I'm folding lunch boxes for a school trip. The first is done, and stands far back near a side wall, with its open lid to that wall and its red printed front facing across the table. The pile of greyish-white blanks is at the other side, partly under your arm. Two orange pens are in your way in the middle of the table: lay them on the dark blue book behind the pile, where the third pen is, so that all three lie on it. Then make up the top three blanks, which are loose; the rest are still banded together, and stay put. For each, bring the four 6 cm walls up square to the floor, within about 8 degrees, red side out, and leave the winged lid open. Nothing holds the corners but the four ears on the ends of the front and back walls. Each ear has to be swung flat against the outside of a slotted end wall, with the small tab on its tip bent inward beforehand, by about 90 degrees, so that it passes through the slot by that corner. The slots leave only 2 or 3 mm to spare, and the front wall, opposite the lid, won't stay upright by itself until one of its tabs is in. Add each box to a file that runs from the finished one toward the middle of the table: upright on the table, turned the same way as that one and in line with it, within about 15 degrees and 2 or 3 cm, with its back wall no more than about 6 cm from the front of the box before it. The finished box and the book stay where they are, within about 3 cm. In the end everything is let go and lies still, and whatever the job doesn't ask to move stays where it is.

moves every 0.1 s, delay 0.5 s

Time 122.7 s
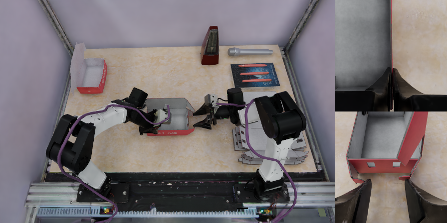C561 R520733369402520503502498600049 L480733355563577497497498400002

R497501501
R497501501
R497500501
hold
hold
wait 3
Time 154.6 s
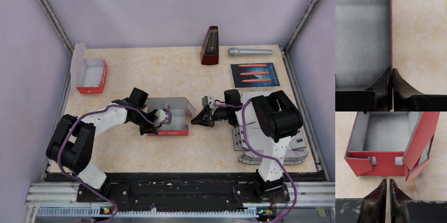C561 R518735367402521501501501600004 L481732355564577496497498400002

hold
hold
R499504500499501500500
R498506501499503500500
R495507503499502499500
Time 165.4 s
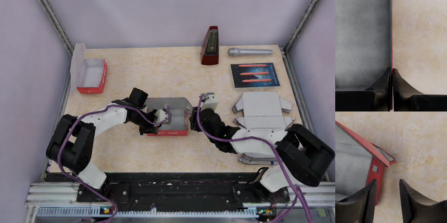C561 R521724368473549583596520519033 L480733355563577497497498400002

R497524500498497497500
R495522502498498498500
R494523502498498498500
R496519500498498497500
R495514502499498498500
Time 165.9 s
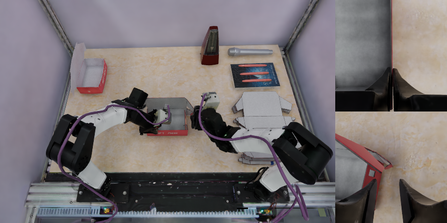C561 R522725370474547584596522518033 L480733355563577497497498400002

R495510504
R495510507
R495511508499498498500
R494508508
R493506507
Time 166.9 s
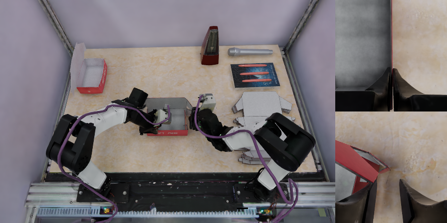C561 R520733374475549584596521517033 L480733355563577497497498400002

R496505501
R496505501
R497505501
R498503500
hold
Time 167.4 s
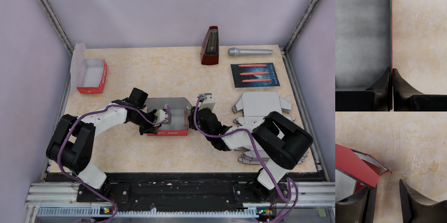C561 R520734374474548584596521518033 L480733355563577497497498400002

hold
hold
R500500502
R500501504
R500501506
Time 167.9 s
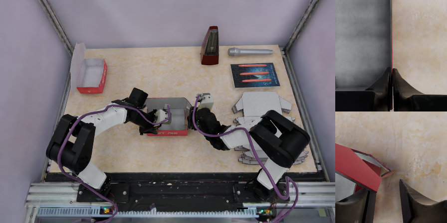C561 R519735375473549583596520519033 L480733355563577497497498400002

R500502507
R500502507
R500501507
R500501505
R500500503
hold
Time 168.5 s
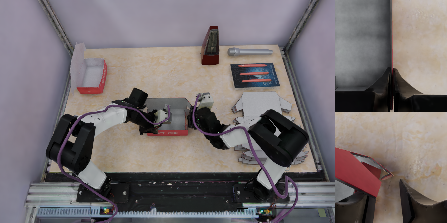C561 R519735376473549583596520519033 L480733355563577497497498400002

hold
hold
R501499501
R502499501
R503499501
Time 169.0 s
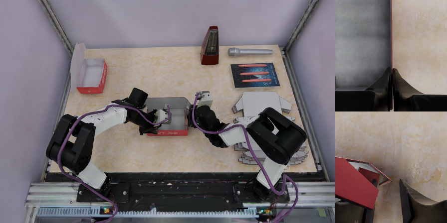C561 R519736378473550583596520519033 L480733355563577497497498400002

R504498501
R506498501
R508499500
R509499500
R511499500
R511499500
R511499499
R511499498
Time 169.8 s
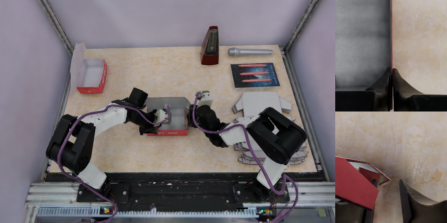C561 R519736378472550582596520521033 L480733355563577497497498400002

R511499498500503500500
R511499498500503500500
R511499498500503500500
R510499499500503499500
R507499499
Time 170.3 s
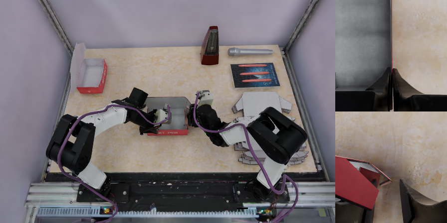C561 R519736378471550582595520522034 L480733356564577497497499400002

R504499500
R504500500
R503501500
R503501500
R503501500
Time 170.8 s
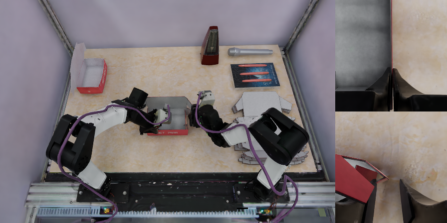C561 R520735378471550582596521521034 L480733356564577497497499400002

R503501500
R502501501
R502501501
R502501501
hold
hold
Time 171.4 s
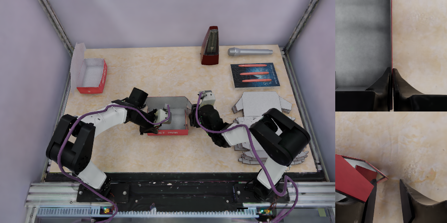C561 R521735378471550582596520521034 L480732355564577497497499400002

hold
hold
hold
hold
R501501499
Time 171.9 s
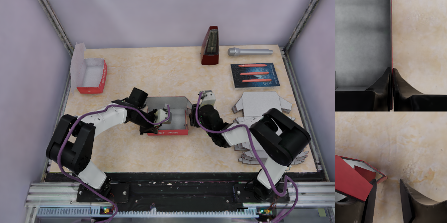C561 R521735378473550582596520520034 L480732355564577497497499400002

R502501499
R502501499
R502501499
R502501499
R502501499
R502501499
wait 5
R495498500
R493498499
R493498499
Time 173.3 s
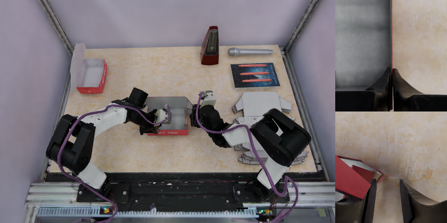C561 R522735378473550582596519519034 L480732355564577497497499400002

R493498499
R494498499
R496498498
R497498499
R497498499
R497498499
R496498499
R496498499
R496498499
R497498499
R498498499
R498498500
R499498500
R499498500
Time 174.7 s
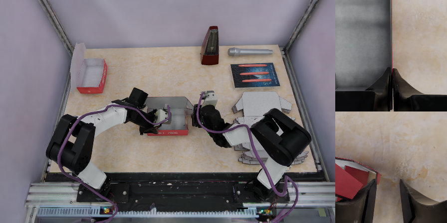C561 R524736378475550583597519518034 L480733355564577497497499400002

R499498501
R499498501 L502499501
L502500501
L501499501
L501499502
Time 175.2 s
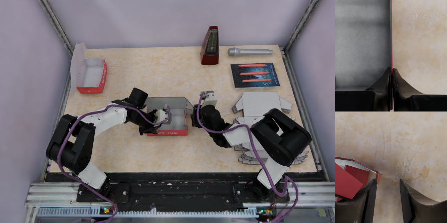C561 R523736378474551582596519519034 L480733355563578497497498400002

R494498498
R489498495 L502499501
R489495485 L502499501
R493492478 L502499502
R501486478 L502499503
R510486480498504498500 L502499503
R508485481496505497500 L502499502
R504485478495504495500 L502499502
R497495480493503494500 L502499503
R493501488494503493500 L501499503
R492506496495504494500 L501499503
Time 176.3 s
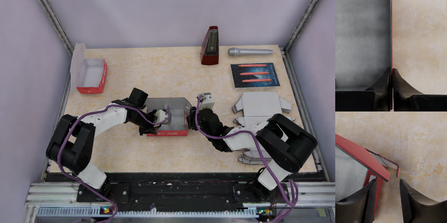C561 R518729373469545583595522523034 L480733355563578496497498400002

R498512497495504493500 L501499502
R498516498495504493500 L502499501
R498516498495504494500
R495514499496504494500
R494512499496503495500
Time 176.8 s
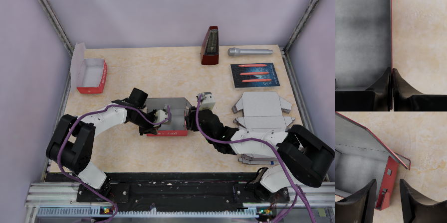C561 R515720367468544584594524524034 L480733355563578496497498400002

R494511500496503495500
R496512500496503495500
R499512500496503495500
R502513499496503494500
R503513499497503494500
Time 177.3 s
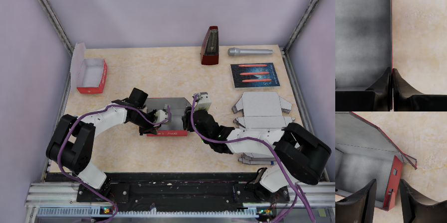C561 R512720367469546584595523522034 L480733355563578496497498400002

R503513499497503495500
R503513499497503495500
R503512499497502495500
R503507499498502497500
R502502500
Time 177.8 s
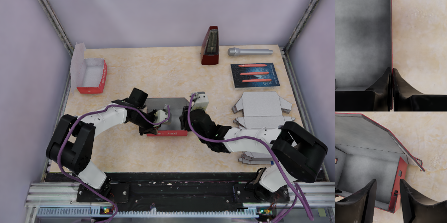C561 R510719367469546583595524522034 L480733355563578496497498400002

R500500500
hold
hold
hold
R499508502
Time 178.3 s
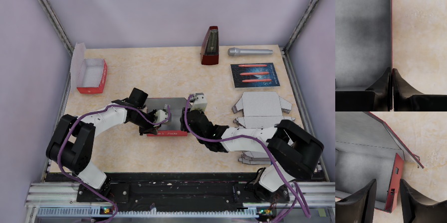C561 R511723367473549583596520519034 L480733355563578496497498400002

R498515504
R498515504
R500515504
R502513504
R503511503
R506514500
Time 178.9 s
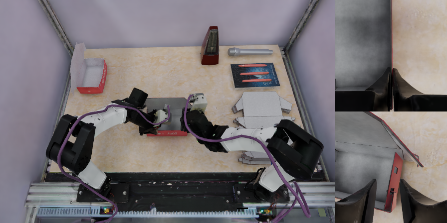C561 R511724367474550583596520518034 L480733355563578497497498400002

R509512500
R508509500
R510508500
R511507499
R510507498
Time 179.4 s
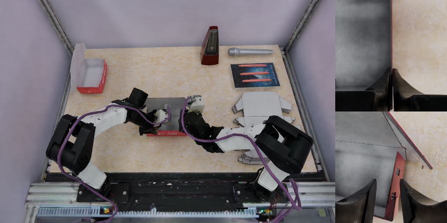C561 R509728368474549583596520518034 L480733355563578497497498400002

R510506497499497499500
R509503497500496499500
R508502497500496499500
R507501498500497500500
R507501497500497499500
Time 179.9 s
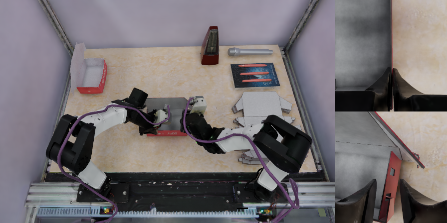C561 R511730369475549584596521517034 L480733355563578497497498400002

R507501497
R507501497
R507501497
R506501497
R505502498
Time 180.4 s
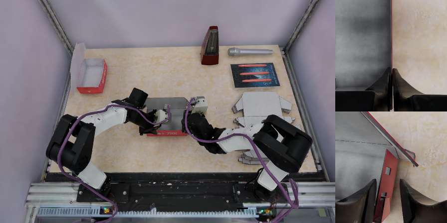C561 R512731369475549583596520517034 L480733355563578497497498400002

R503503498 L498501501
R502503498 L498501501
R502503498 L499501501
R502503498
R502503499
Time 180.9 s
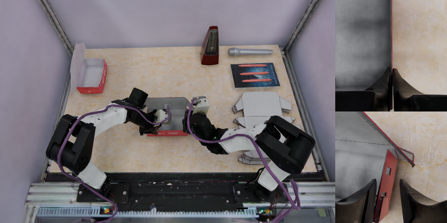C561 R513730368473549583596521518034 L480733355564577496497498400002

R501503499 L498501501
R501503499
R501503499
R501503499
R501503499
R501503499
R503503499
R504503499
R504503499
R504502499
R503501500
R502501500
R502501500
R502501500
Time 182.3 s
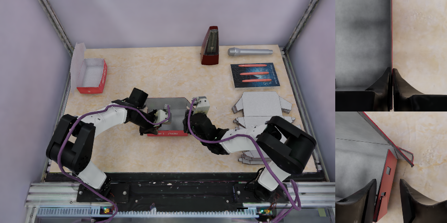C561 R514730368473549583596520520034 L480733355564577496497498400002

R502501500
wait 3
R497496499
R493491498
R501476489
R509461480
R522461477501500501500
R531468478503500503500
R528484483502499502500
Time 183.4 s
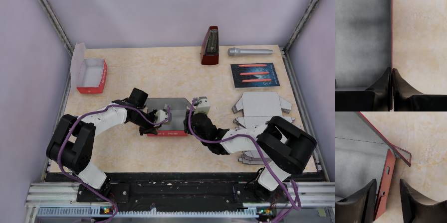C561 R514731368473549583596520520034 L480733355563577496497498400002

R519496490503492501500
R509495498506486503500
R500495503508479505500
R491489506512474509500
R482482511515470511500
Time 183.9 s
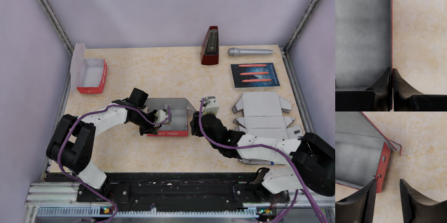C561 R521721361472549582596519521034 L480733355563577496496498400002

R477478512517468512500
R474476513518466513500
R473477513519464512500
R475479511519464512500
R475477511520463512500
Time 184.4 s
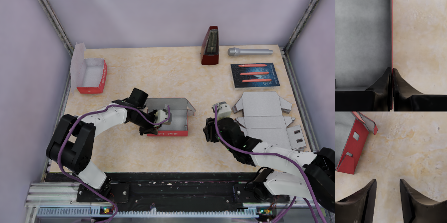C561 R535728357466553577594514532034 L480733355563577496497498400002

R476475510521462512500
R477475510522462512500
R478474511523462511500
R479471514525462511500
R481472515525463511500
